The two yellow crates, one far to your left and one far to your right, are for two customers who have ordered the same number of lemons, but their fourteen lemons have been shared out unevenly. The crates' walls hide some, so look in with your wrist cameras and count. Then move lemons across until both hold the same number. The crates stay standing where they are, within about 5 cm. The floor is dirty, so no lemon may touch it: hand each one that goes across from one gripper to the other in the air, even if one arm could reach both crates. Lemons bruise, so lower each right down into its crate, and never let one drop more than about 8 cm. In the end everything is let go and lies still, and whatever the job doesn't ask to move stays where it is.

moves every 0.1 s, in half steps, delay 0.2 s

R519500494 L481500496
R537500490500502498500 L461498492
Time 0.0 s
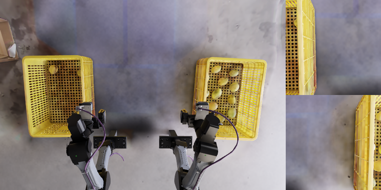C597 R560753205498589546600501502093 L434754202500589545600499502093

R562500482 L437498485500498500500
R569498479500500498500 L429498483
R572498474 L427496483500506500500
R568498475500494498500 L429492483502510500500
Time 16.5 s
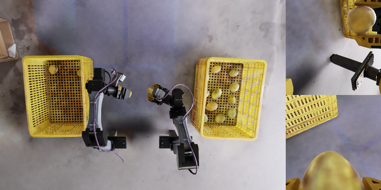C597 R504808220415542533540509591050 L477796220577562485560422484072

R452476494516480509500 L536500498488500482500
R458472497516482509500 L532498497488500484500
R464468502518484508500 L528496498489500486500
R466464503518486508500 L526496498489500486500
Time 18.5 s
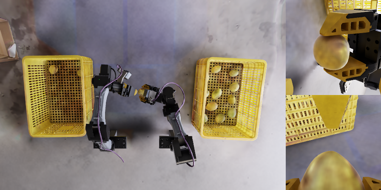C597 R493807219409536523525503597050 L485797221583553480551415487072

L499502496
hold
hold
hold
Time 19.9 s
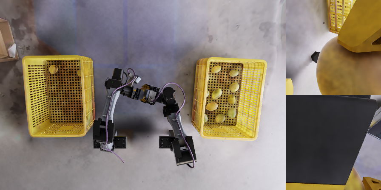C597 R493806219410536523525502597050 L498809214582551473552415496072

L510480528522496497500
L505478523520498498500
L503476524520498498494
L503476522520500498494
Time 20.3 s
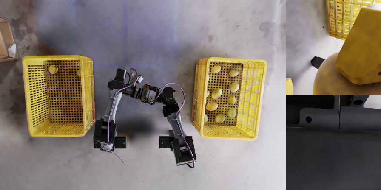C597 R493806219410536523526502597050 L500811215582552475552415496072

L501476522520500498489
L501478522520500500489
L498482521518500500489
L498488517515500501489
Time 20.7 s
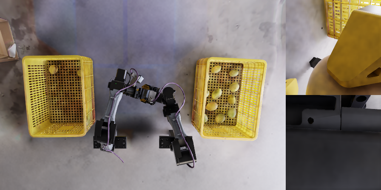C597 R493806219410536523525502597050 L501809215583551476551414494058

L496494511508498500489
L498494509506500501489
L499496506504500499489
R501504496 L499496504504500499494
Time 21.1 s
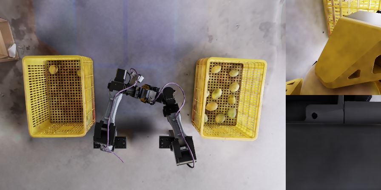C597 R493806219409535524525501597050 L501808217582552479551415490051

R501504496 L501496504504500499494
R503504495498500500532 L501498504504500499494
R505504495498500500532 L501498504502500500504
R515500493498500498519 L490492502
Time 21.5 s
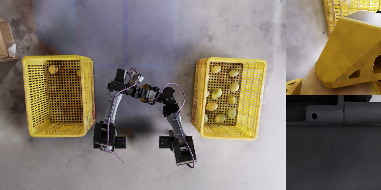C597 R493805219409535523525501597062 L501808217582553479552415488051

R525498492 L482484502
R548492487493508497500 L456472504500500502500
R573492488489516496500 L433464504501498506500
R586496483483520496500 L420460499502498508500
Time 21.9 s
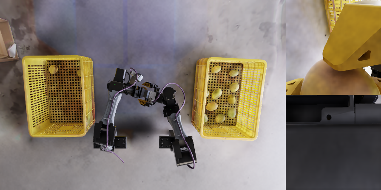C597 R494803219409534523525500597081 L499807219582554482552416486051

R589510474476522493500 L416462492503498512500
R585520469470522492500 L417464483503500516500
R585526469466524493500 L416470480504500518500
R587526469466524495500 L413474478504500520500
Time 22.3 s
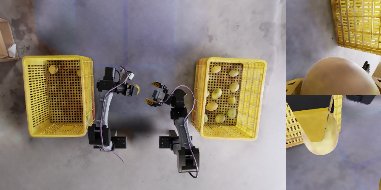C597 R508797221413535534537502593081 L485802222580559489557420484051

R587526469466526495500 L411478478504500520500
R583524469467524497500 L413480478504500520500
R582520472469524497500 L413480478504500518500
R583516476469524497500 L413482476504502518500
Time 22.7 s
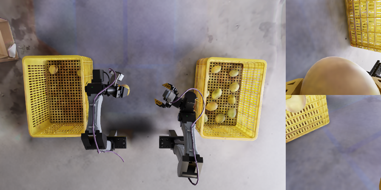C597 R522797220419540543551511586081 L470798222574567497566427481051

R582508480473526498500 L413482476504502518500
R582504482473526498500 L414484474504502518500
R582508480473526498500 L414484474504502518500
R582510482472526496500 L416484473504502518500
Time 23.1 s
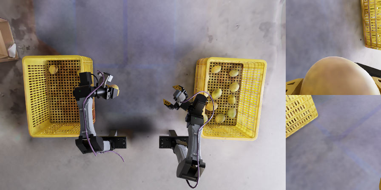C597 R537796219426545551564521574081 L454796222566575505574436478051

R584514480471526496500 L415486476504502518500
R583516478471526496500 L416486473504502518500
R583520478469526497500 L416488473504502518500
R583526476467526497500 L416490473506502517500
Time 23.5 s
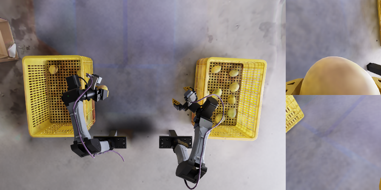C597 R549793219434548558573523564081 L440794222559580511580445477051

R583532476463526500500 L416490473505502515500
R582534474464526502500 L419492475505502515500
R580536474464526502500 L419494477505502515500
R580536472464526502500 L419500477503504516500
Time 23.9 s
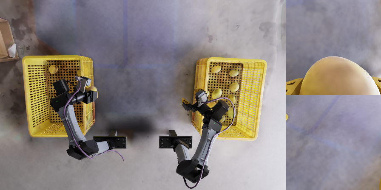C597 R565792219445555563583528549081 L423793220549585520586456476051

R578536473464524504500 L418504479505504515500
R580538472462526504500 L418514481506504517500
R579542470462526504500 L417526483503504516500
R575544469460526507500 L416534490506504517500
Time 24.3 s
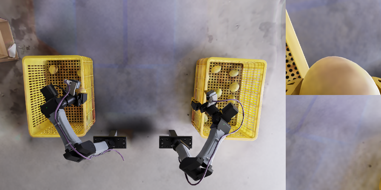C597 R577793219453560565588531536081 L411792218542587525590464475051

R575548469460528507500 L417550494506506517500
R575550467459528509500 L420568497506506517500
R572552466459530511500 L423584496503506516500
R570558466459530511500 L438604495501506514500
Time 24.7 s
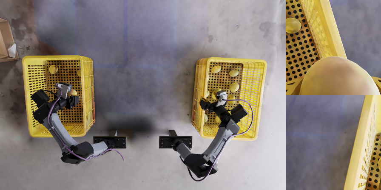C597 R592795218463568564593532519081 L396794216530590533594478473051

R568564465459530511500 L445618494499506513500
R566566465459530511500 L452622496499506513500
R564572464459530511500 L455624500501506514500
R560576464459532509500 L459626499501504514500
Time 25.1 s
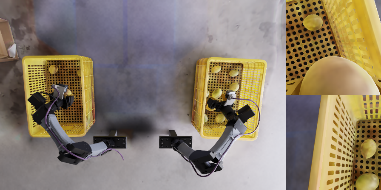C597 R603800217470573561594534505081 L389804215524591535595486472051

R558580465461532509500 L463626498501504514500
R556586465460532507500 L467628499501504514500
R556590467462532504500 L469628499503504516500
R557592469464532502500 L473628498503504516500
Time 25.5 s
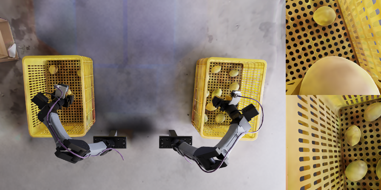C597 R611807215476580554592536487081 L385818215517591537595494471051

R555598472465532499500 L475628497501504516500
R554602474465532498500 L475626499502504518500
R551604472464530496500 L477626499502504518500
R545606474464530494500 L481626496504504518500
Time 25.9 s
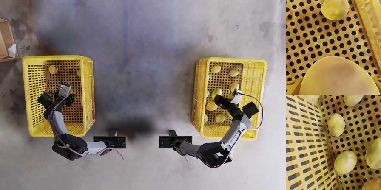C597 R617818213482587546589534471081 L382833215510591540595503469051

R540606475465530491500 L481626496504504518500
R534602476467530491500 L484620493501502516500
R523584476472524494500 L486594493501502512500
R509582476473520498500 L492582492500500508500
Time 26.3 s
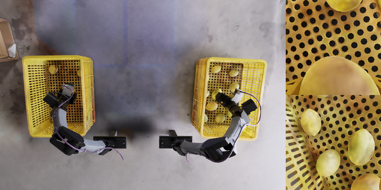C597 R624831212492592537585526454081 L379849215503590543594512468051

R503580475473516500500 L496576491
R498580474473514500500 L503580487
R496576472473514500500 L510580479493500497500
R494566473475512499500 L512574479493500497500
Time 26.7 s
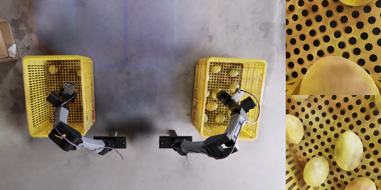C597 R626837212496594533582522447081 L377855217499589545593517468051

R494560473478510501500 L512566479493500497500
R492560471478508503500 L512564479493500497500
R490562472478508503500 L513564477491500496500
R490560472478508503500 L515564476491500496500
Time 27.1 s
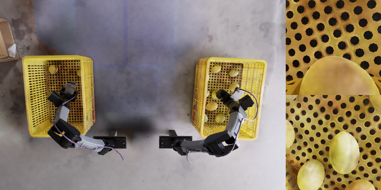C597 R627840212499595530580519443081 L376858217499589546593518468051

R490556474480506500500 L513564477491500496500
R490550474480506502500 L514556479491500496500
R490546474482504502500 L512550479491500496500
R490544472482504502500 L512544481493500497500
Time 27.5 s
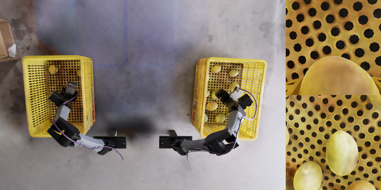C597 R627842212500596528578517440081 L377862216499589545593517468051

R490542474482502502500 L510542481493500497500
R488542474482502504500 L512542481493500497500
R486542472482502504500 L514544479491500496500
R487534476486500503500 L514540479491500496500
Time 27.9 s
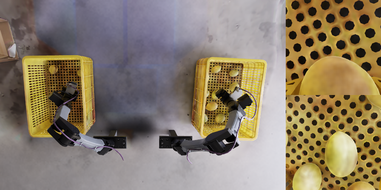C597 R627844211500597526578516440081 L377863216498589545593518468051

R492520481490500502500 L511526483495500497500
R493510487494500501500 L505510493
R492508490
R490508492
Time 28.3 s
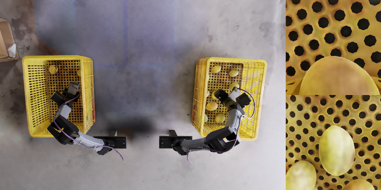C597 R627847210500597522578514439081 L378867214500590543593516468051

R490506494
R493504497 L503502497
R496502499 L504500499
L502500500
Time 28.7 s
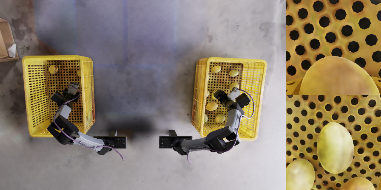C597 R626848209500598521578514438081 L378867214499590543593516468051

hold
hold
R499530504 L502500500500500498524
R500558508 L502500500500500498524
R499556506 L502500500500500498515
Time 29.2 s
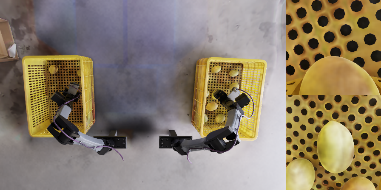C597 R626848208499598521578514438081 L378867214500590543593516468059

R505562511
R512558518505502495500
R517562523507502492500
R517562523507502492500
